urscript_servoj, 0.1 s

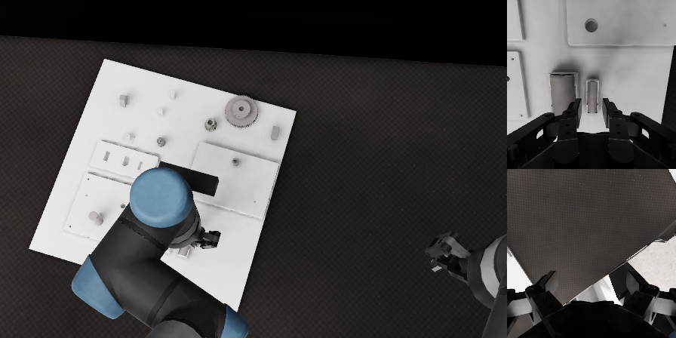R joints -203 -116 116 -89 -91 17, 328 -247 310, -1 -1 -100, -64 -77 1, 85. L joints -212 -83 131 -138 -90 -18, 424 144 59, -1 1 -100, -24 -97 0, 27. Camera 239 20 1111, 28 1 -96, 4 -100 0
servoj([-3.5423, -2.0324, 2.0306, -1.5604, -1.5840, 0.2893]) # right
rq_move(0) # right
servoj([-3.6992, -1.4429, 2.2792, -2.4023, -1.5669, -0.3144]) # left
rq_move(173) # left

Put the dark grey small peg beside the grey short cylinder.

servoj([-3.6991, -1.4418, 2.2752, -2.4031, -1.5669, -0.3143]) # left
